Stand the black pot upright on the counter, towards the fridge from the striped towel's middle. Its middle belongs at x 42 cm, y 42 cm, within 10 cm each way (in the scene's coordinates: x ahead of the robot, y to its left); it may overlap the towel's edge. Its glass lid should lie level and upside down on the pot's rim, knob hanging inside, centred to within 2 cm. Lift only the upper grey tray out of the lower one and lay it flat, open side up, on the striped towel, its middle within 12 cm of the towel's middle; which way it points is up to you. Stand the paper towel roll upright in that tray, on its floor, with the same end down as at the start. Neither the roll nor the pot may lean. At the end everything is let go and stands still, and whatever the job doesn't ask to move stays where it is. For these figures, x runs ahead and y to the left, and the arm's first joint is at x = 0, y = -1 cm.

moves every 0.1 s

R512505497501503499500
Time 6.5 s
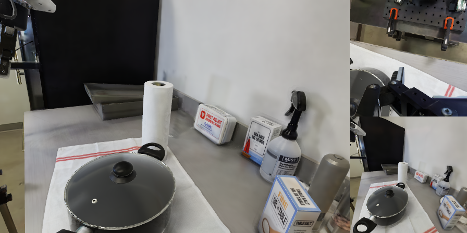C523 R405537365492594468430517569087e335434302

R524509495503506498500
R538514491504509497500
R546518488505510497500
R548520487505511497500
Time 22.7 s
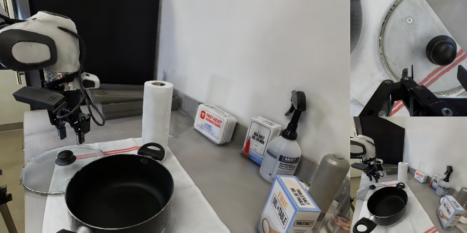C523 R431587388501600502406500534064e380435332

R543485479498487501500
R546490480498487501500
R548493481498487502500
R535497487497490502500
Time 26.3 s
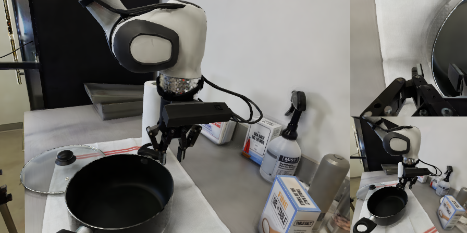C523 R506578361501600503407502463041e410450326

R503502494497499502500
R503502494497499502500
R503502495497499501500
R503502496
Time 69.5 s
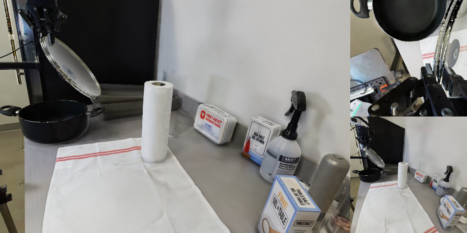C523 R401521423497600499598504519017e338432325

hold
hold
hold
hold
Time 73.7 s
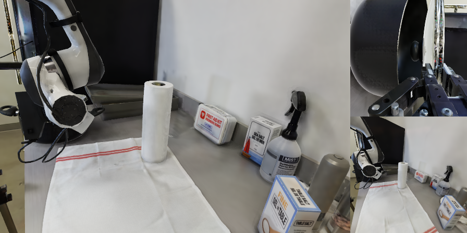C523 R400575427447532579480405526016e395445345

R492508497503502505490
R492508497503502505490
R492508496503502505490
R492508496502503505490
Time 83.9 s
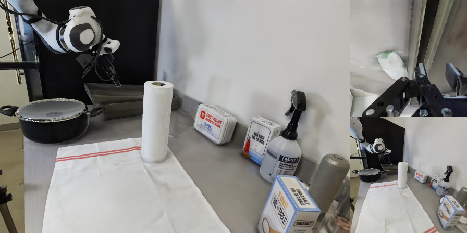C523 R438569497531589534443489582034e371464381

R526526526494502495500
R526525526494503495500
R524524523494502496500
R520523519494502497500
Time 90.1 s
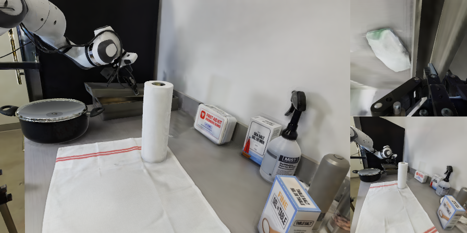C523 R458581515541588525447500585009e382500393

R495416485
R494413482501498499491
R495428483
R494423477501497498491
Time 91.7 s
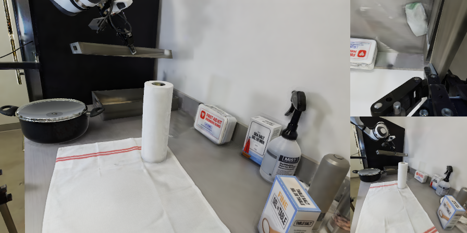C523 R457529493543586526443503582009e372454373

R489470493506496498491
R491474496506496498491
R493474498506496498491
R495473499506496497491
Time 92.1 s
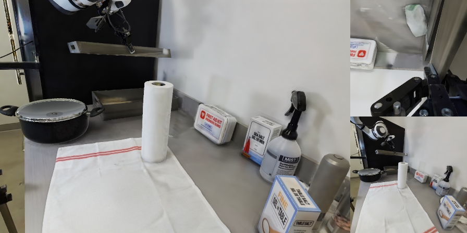C523 R455528492543586528441503581009e372452371

R495474498506497498491
R496478497504498499491
R497485496
R499491497
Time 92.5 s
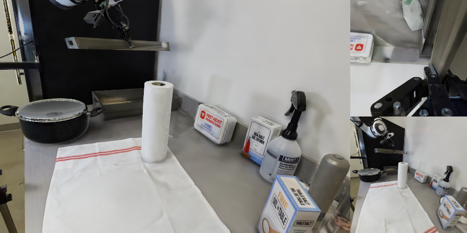C523 R454522491543584532440501580009e371449367

R500498500
R501502502
R502503503
R502502504
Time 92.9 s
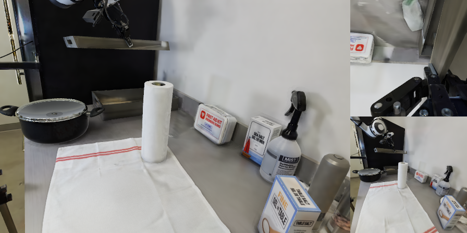C523 R454521490543584532440500580009e371448366

R502501504
R502501504
R503501504
R503500504
R503500504
R503499504
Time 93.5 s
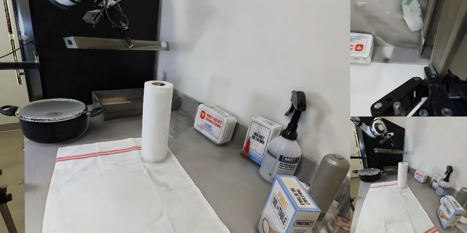C523 R454522491543584532439500579009e371449367

R503499503
R502499501
R502500500
R502500498
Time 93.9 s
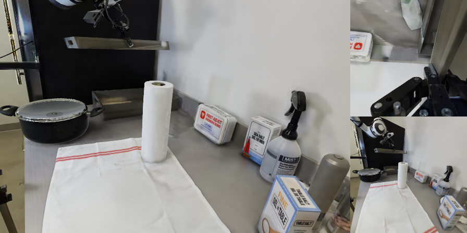C523 R454521492544584533439501579009e371449367

R502500498
R501500498
hold
hold
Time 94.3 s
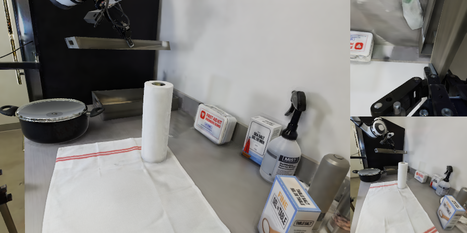C523 R455521492544584533439501580009e372449367

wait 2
R503500486500495501491
R507500473500489501491
R510500459501483502491
R509499449501478503491
R503497449502479503491
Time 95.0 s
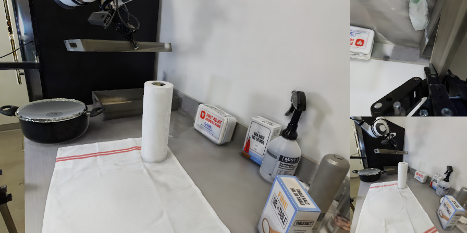C523 R461523483539584537430501571009e375446362

R498496448502478503491
R494495449502477503491
R491496454502478502491
R494496452502478502491
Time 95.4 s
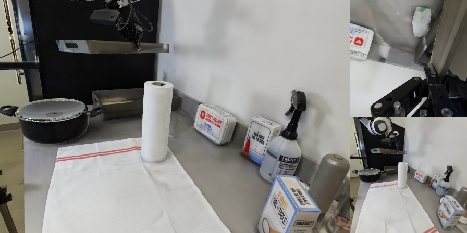C523 R465522470529585544417499556009e378441352

R495496451503478501491
R495497455503480501491
R495497452502479501491
R494498451501478502491
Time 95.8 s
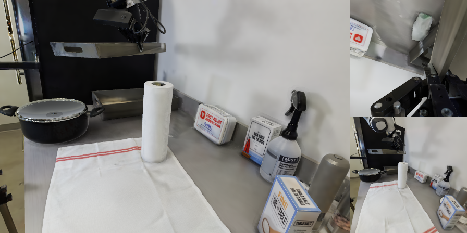C523 R469522458520584550408498540009e379438344

R492498455501479503491
R493497453501479503491
R493496453501478503491
R491496457502479503491
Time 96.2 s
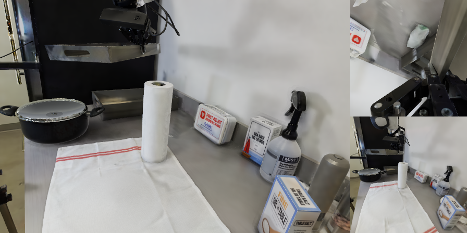C523 R473522445510585552402498522009e380436338

R492496456502479503491
R494496454502478504491
R493496458502480504491
R495495457502479504491
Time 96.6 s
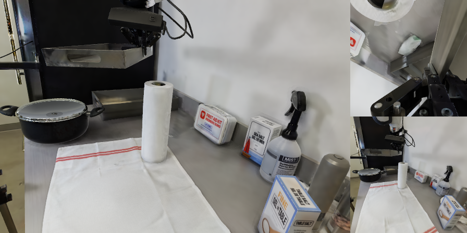C523 R475523432499585552400496503009e381435334

R497494458503478504491
R497493463503480504491
R499494462503479504491
R501495462503479504491
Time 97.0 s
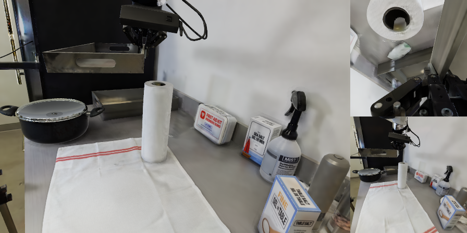C523 R477522418488585551401495484009e383436332

R501497466503480504491
R503502465503480505491
R504506463502479505491
R504508464502480505491
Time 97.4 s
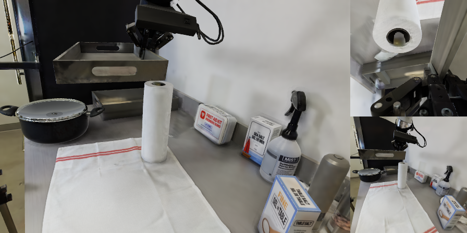C523 R480522406477584549406494466009e388437331

R505515464501481504491
R505521464501482504491
R504526464500482504491
R500521474500486504491
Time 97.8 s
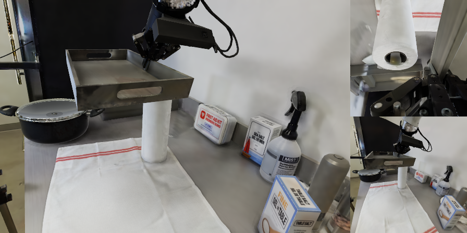C523 R484528395470584545412494452009e394440333

R499526478500488504491e521512500
R497530480500490504491e520511500
R496536479500490505491
R494529483501492505491
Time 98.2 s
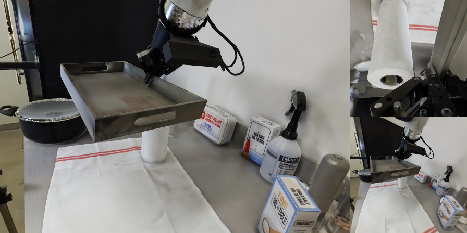C523 R487537389466584542416494445009e399444333

R494532486501494505491
R493535489501495504491
R493540490501496504491
R493532493501497503491
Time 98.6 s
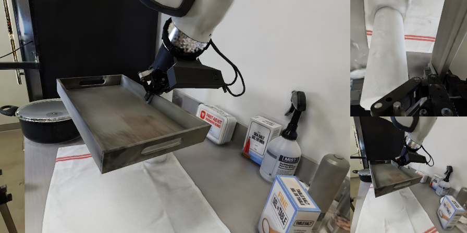C523 R487548384463584540419492442009e404447335

R494536493501497503491
R493538493502497503491
R494542491502498502491
R493534494503498502491
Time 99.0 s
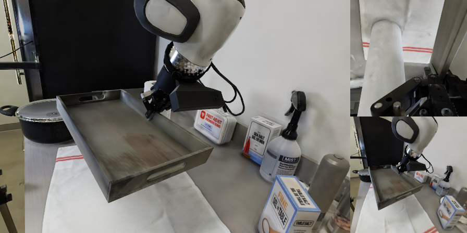C523 R489559381462584538420491441009e408451336

R492536493503499503491
R491538493503498503491
R492542492503498503491
R491534495503499503491
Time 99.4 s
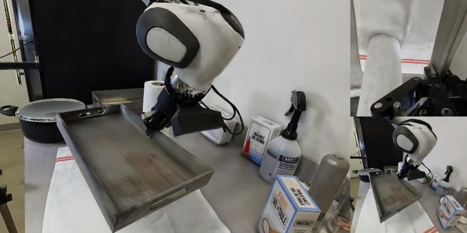C523 R490571378462584537421491439009e413455337

R492536495504499503491
R493537494504499503491
R494541493504498503491
R494533495503499503491
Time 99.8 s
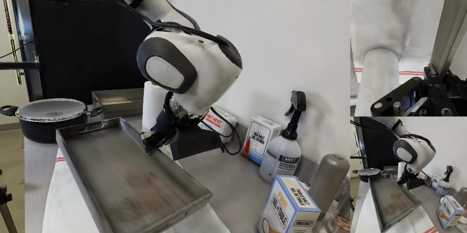C523 R490582375461584537422491438009e417460338

R494536497503499503491e516517495
R494538499503499503491e517519495
R493539500503499503491
R493533499503499503491
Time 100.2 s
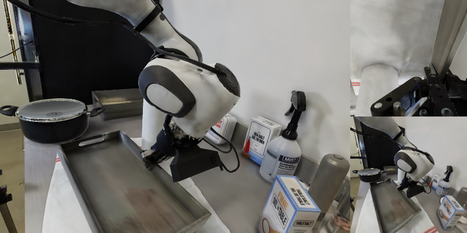C523 R491594373461584538422491438009e421466338

R492530500503499503491
R492525502503499502491
R492521504503500502491
R491518504503500503491
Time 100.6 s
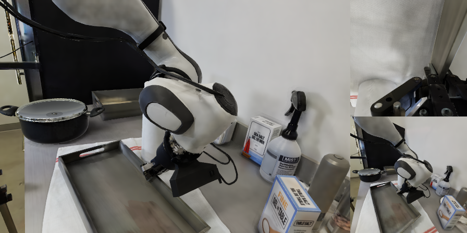C523 R491602372461584537422491438009e425471339

R490512504503500503491
R490510504503500503491
R490508504503500503491
R490508504503500503491
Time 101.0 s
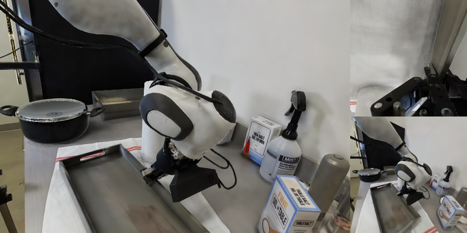C523 R491605373460584537422491438009e426473339

R489509504504500503491
R489509503504500503491
R489509503504500503491
R489506503503500503491
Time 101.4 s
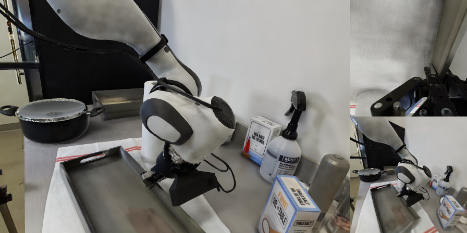C523 R491608373460584537422491438009e427475339

R490503503503500503491
R489502503503500502491
R489502503503500502491
R489502503503500502525
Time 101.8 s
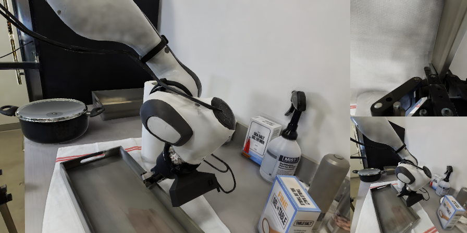C523 R491608373460584537422491438009e427475339

R489502503503500502525
R489502503503500502524
R490502500502499502515
R491502498501499502506
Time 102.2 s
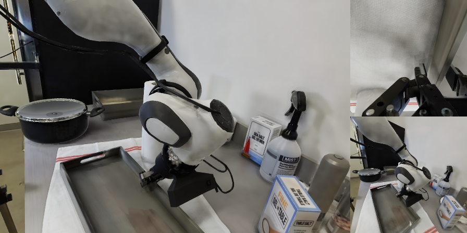C523 R490608374460583539422491438034e427475339

R493501498
R495500498
R498499499
R499499500
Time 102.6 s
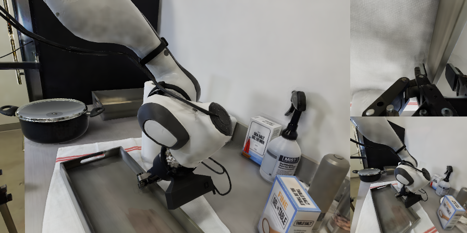C523 R488609373458582539423491437034e427475338

hold
hold
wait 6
R505489494
R511477489
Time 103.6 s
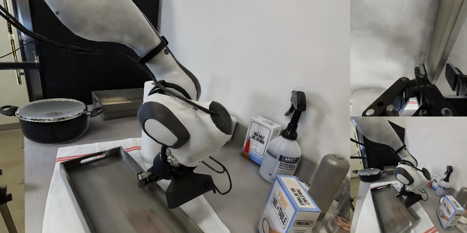C523 R489607373458582540423491437034e427474338

R515459486498500498500
R518446483496500496500
R512434490491499492500
R503427499487500490500
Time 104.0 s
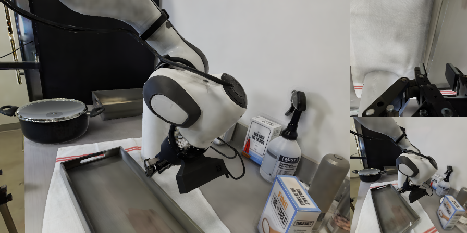C523 R494593370462584538423494437034e422466336

R493423507484500488506
R488423512482500486506
R488424512482501484507
R489426510482502483500
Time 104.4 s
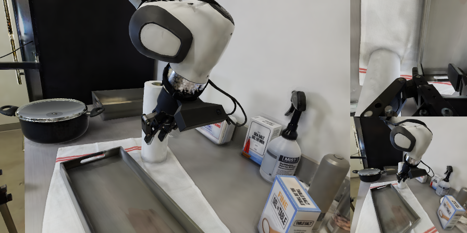C523 R492569375472593525424494435041e408451337

R491427508483502482505
R493427507483502482500
R495429515484503482505
R496431522485503482500
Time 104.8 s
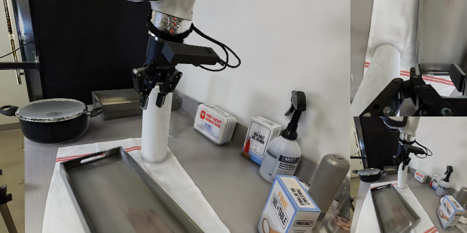C523 R489546379486599510424496435046e393440335

R497449533489503485500
R497466539491503489500
R499481542493503492500
R504491530494503494500
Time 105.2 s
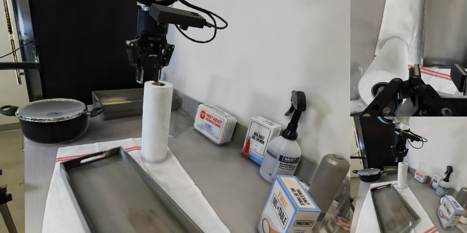C523 R485535390496600503424499435047e386437334

R507497532495503495500
R510501533496503496500
R511504535496503497500
R512505535496503497500
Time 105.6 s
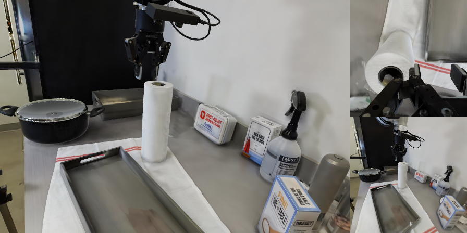C523 R483535398498600502424500435047e386438337

R512505530497503497500e516512518
R512504526497503498500e515511516
R512503521497503498500
R514502517497503498500
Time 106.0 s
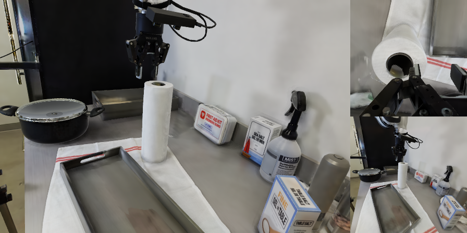C523 R482536405498600502424499435047e388439340

R514502514497503498500
R514502514497503498500
R513502514497503498500
R513502514497503498500
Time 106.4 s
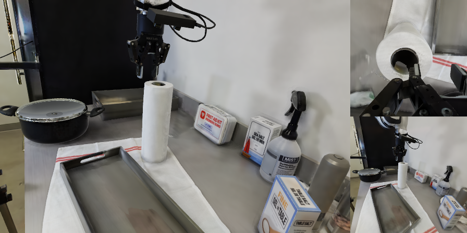C523 R482536408498600502424499435047e389440341

R512502512497503497500
R512502509498503497500
R512501507498503498500
R513501506498503498500
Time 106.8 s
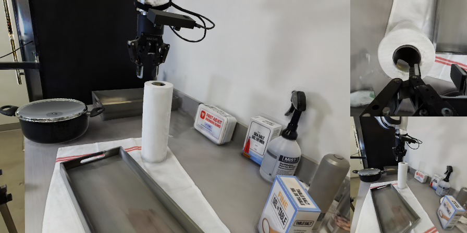C523 R482537409498600502424499435047e389441342

R513501506498503498500
R512501506498503498500
R511502505498503498500
R508502503498502499500
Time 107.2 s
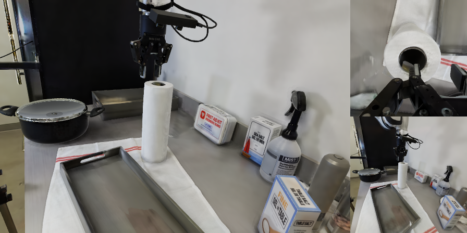C523 R485537411499600501423500437047e390442343

R504501501
hold
hold
R499498499
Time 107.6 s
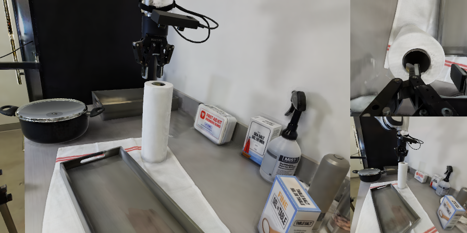C523 R486537411499600499422499437047e392443344

R498498499
R498499499
R498499499
R498499499
R498499499
R498499499
R498499499
R497506496
R496513494
R496513494
R498510496
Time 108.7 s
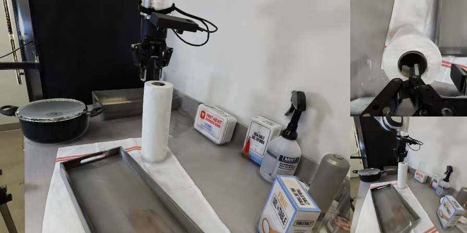C523 R485539410498600498422497438047e392443344

R500512499
R502516501502499497500
R502521501502499497500
R503525501
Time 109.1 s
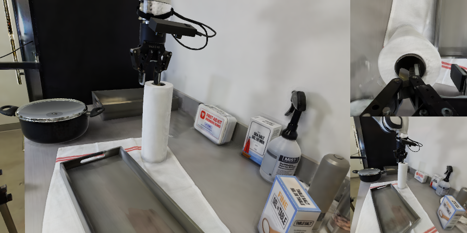C523 R484543409498600498422497438047e392443344

R503526501
R504526502
R505520503
R506514503
